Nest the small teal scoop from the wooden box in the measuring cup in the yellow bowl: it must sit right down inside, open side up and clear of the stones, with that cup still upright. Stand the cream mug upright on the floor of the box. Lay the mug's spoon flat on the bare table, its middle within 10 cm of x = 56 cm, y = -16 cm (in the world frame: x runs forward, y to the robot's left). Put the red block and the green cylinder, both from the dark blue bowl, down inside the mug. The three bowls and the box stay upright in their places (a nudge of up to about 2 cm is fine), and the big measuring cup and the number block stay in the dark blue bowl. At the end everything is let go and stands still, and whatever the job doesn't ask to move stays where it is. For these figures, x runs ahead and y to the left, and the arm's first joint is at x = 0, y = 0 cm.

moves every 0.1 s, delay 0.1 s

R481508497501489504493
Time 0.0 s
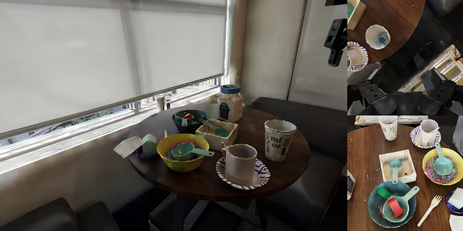C523 R610523361500600504600500502085

R462515494502479509493
R438525490504466514484
R431529489505462515490
R425534488508459515482
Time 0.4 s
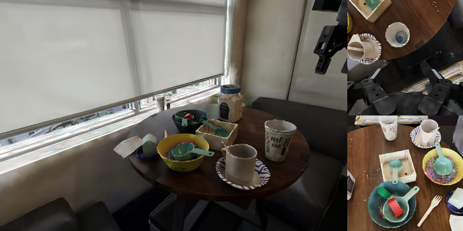C523 R595529359486599506595511530074

R426534488510460515490
R426536488513461516482
R427537488515461516490
R429540488518462515481
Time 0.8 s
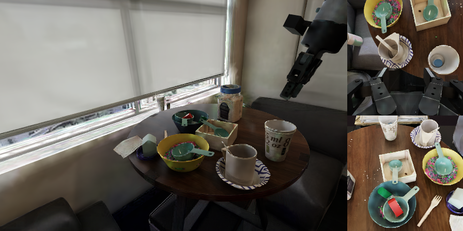C523 R568540356464593508565519573056

R430541488519463515489
R441544490519467513483
R451545492518471512492
R474530495512483507493
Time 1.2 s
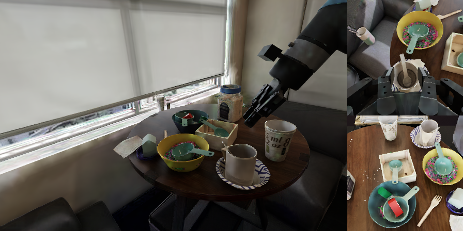C523 R544554353443582509524506597038

R489515496505493503500
R501502498
R501502498
R501502498
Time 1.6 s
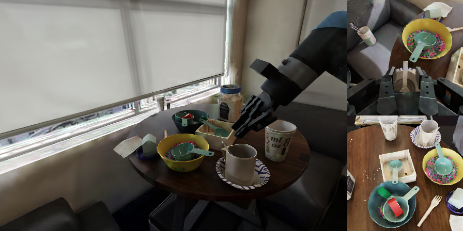C523 R540559353439579509514499599034

R501502498
R501501499
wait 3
R492511501500501500492
R484521502500501500492
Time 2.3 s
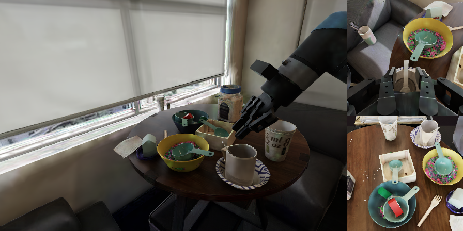C523 R540560352439579509514500599034

R481526503500501500492
R483522503
R487517502
R489513502
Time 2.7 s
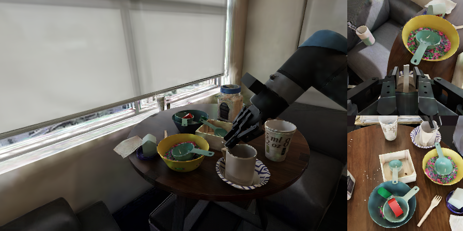C523 R534568353439579509515500599026

R494507501
R497503501
hold
hold
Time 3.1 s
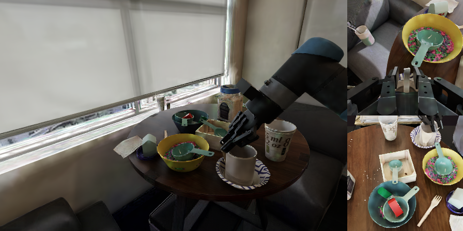C523 R532570353439579509515500599026

hold
R499500501500500500474
R500500501500500500474
R500500500500500500474
R500500500500500500488
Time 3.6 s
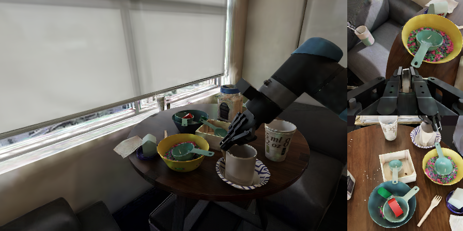C523 R532570354439579509515500599011

R498491500500500500490
R495482501500500500490
R491463501500500500490
R488452502
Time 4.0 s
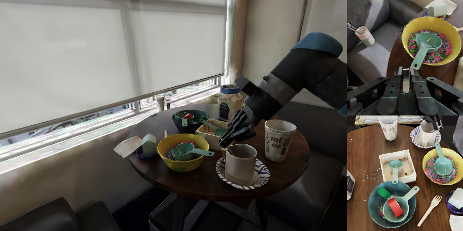C523 R531567354439579509515500599010

R485437502
R483431502
R496437513502498496490
R510448524504496491490
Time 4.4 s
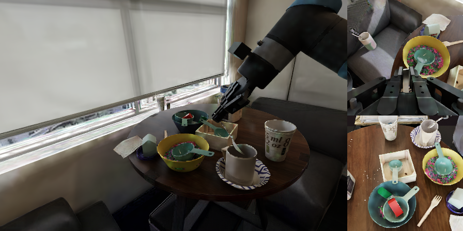C523 R526546355440579509515500599010

R530477541506493485490
R540498549506492484490
R548517555506491482490
R547520553505491483490
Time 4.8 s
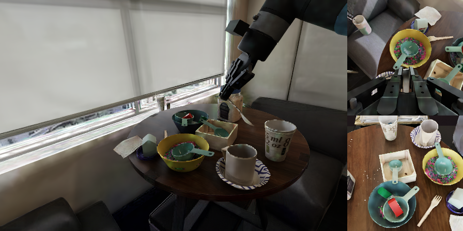C523 R536539369454588510506492600010

R547524553505491482490
R547527552504491482490
R546529552504490481490
R546529551503490482490
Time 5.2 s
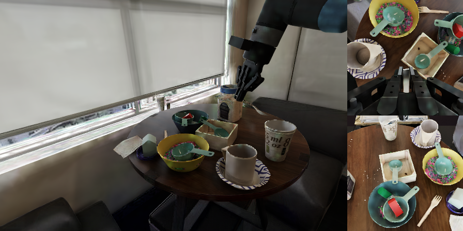C523 R553548387474596511492487599010

R545531550502490482490
R545533549502490482490
R543537547501490482490
R543540546501490482490
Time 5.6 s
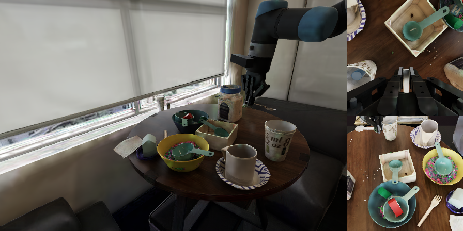C523 R569559405495599511476488596010

R539546543500490482490
R536551540500490481490
R526552528499491483490
R518551518499492485490
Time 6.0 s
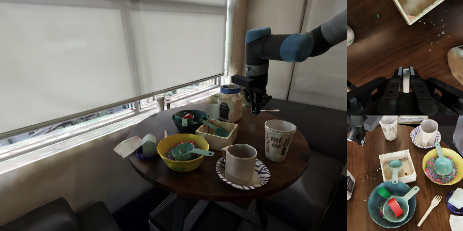C523 R582576419516598512462495592010

R507531508499496492490
R503514504499498497490
hold
hold
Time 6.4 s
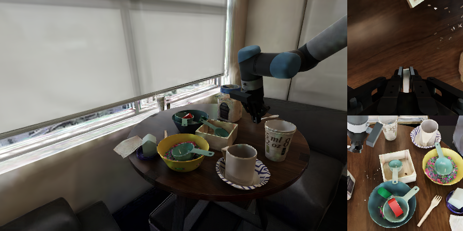C523 R585586422525596512457500590010

hold
hold
R499513500501500499490
R499526499501500498490
R499530499
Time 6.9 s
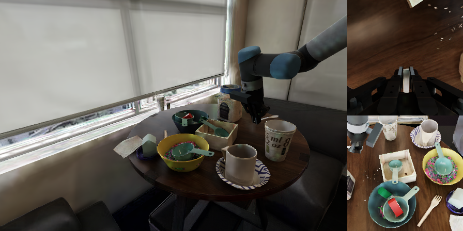C523 R585589423525596512457500590010

R500523499
R500512499
R500506498
R500502498
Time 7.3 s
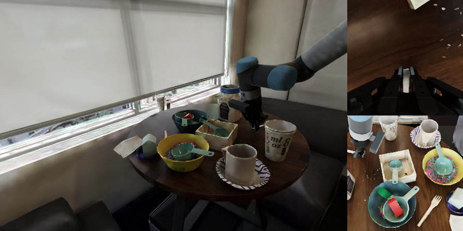C523 R585596423526596513457500590010

R500502498
hold
hold
hold
R500500500500500500516
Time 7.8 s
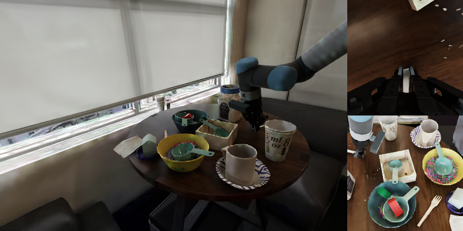C523 R585596422526596512457500590010

R500500500500500500516
R499490500499498500516
R498479500498495500509
R484468498494479501500
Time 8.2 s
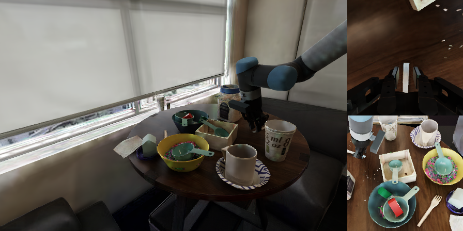C523 R585595422527596512456501590026

R471464497490465501500
R457462496487452502507
R452463495486450502507
R448465494487448503509
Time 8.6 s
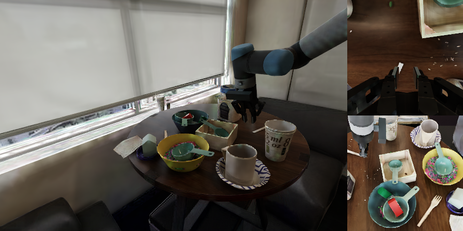C523 R575583421521597509422511562029

R447466494488448504500
R447469494490448505506
R446471494491448505500
R444477493492448505507
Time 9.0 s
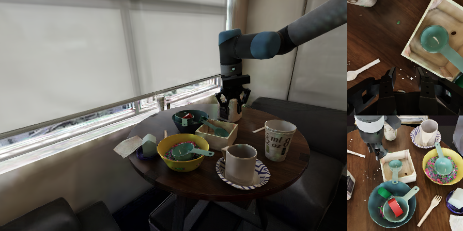C523 R556572419511599505401511500036

R443482493493447506500
R454501494494452506505
R465516496496457506500
R483517498498476503500
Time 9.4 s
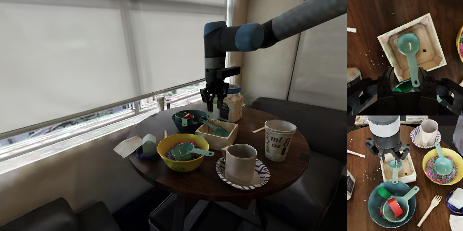C523 R538569416502600501419502441042

R492506499499490501500
R499498500
R499498501
R499499501
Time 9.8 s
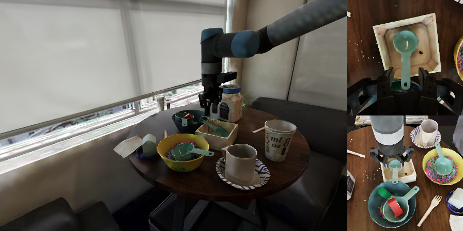C523 R535572416501600499429500430043

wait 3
R500513500500500501493
R500527500500500501493
R500533500500500500493
R500529501
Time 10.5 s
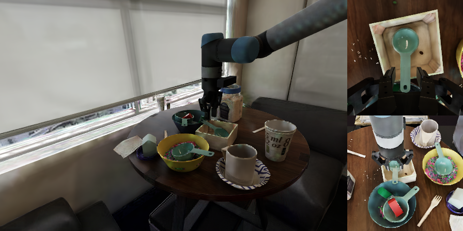C523 R534577416500600500429500430036

R501522500
R501519500
R501510499
R501505500
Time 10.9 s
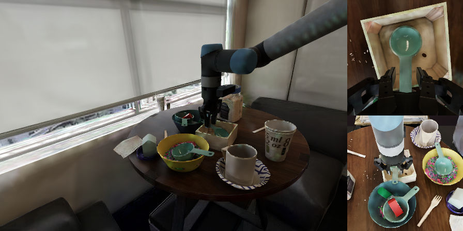C523 R534585416500600500429500430036

hold
hold
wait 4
R500500500500500500464
R500500500500500500464
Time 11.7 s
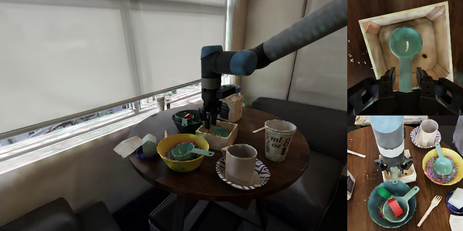C523 R535585416500600500429500429036

R500499500500500500464
R500499500500500500478
R500489500500500500479
R500480500500500500479
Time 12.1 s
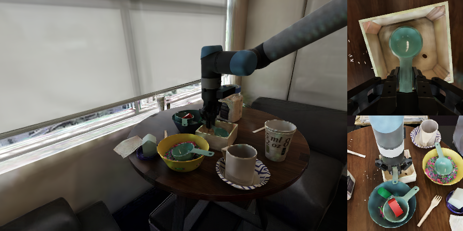C523 R535585416500600499429500429021

R500459501501500500479
R500446501
R496448492501519501490
R491461482501538500490
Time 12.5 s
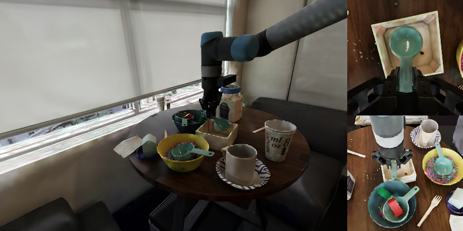C523 R535572416501600500428500431021

R487477472501553500490
R485482469501553500490
R484487466502554500490
R484488465502554500490
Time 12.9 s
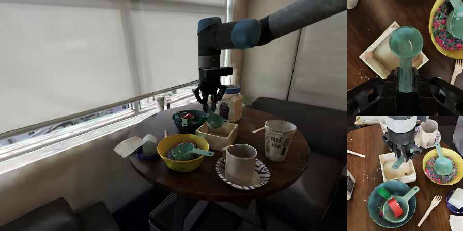C523 R531564407501600500401501485021

R484491464502554500490
R485491464501554501490
R484492464501554501490
R485492465502554500490
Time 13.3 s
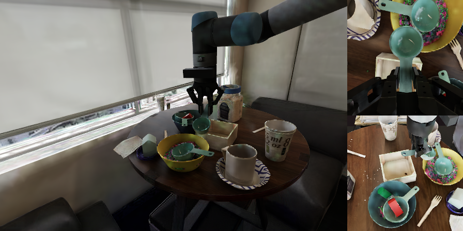C523 R525562395502600501414501551021

R484495464502554500490
R485496464502553500490
R485498464502553501490
R485500464502554501490
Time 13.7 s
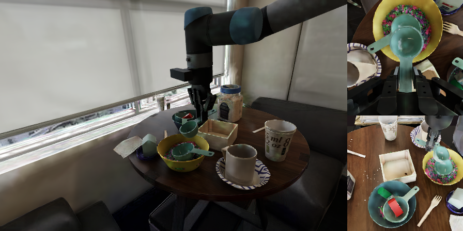C523 R520561382503600502465500594021

R485507466503554501490
R486512467503554501490
R490518477503548501490
R494522485502543501490
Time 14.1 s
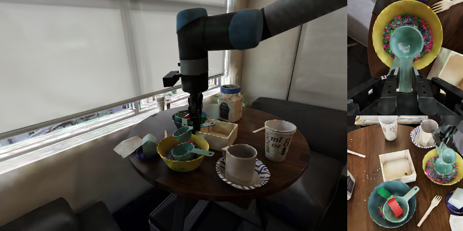C523 R515564371504600503531496595021

R497516494501525501490
R498508496500511500490
R499501498
hold
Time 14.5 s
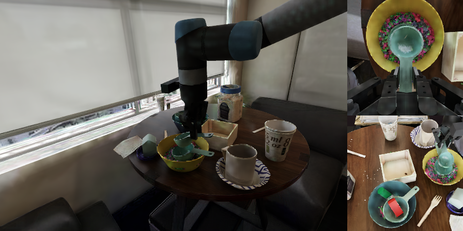C523 R514569368504600503558495581021

hold
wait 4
R499512500497500499490
R499523501495500499490
R499526501495500499490
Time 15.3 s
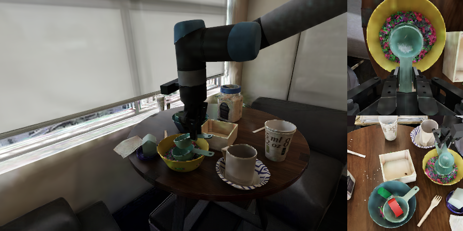C523 R514571368505600501558496581021

R500520501
R500515501
R501514501
R501508501
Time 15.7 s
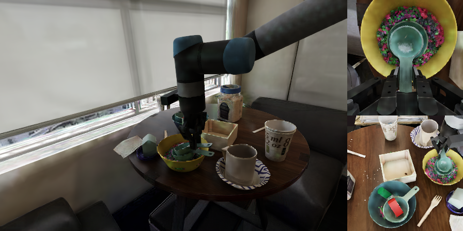C523 R513578368505600498558499582021

R501504501
hold
hold
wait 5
R500500500500500500514
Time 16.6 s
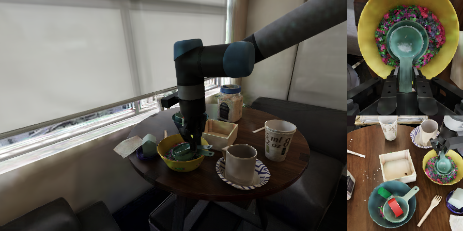C523 R514580368505600498558499581021

R500500500500500500511
R500488500500500500511
R500477500500500500507
R515464486501500501500
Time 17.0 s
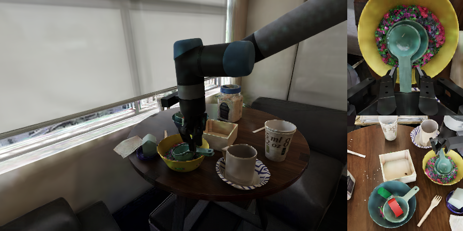C523 R514578368505600498558499581032

R530459471501500502500
R546461455501500503500
R550466450501500504500
R549482451502500503500
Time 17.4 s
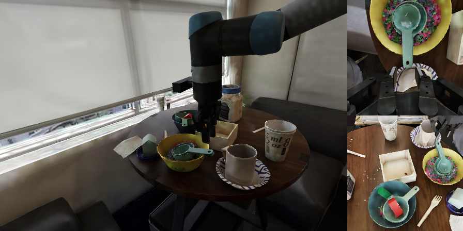C523 R525566358503600498558499581032

R543494456502500503500
R524501474
R510499488
R499497499
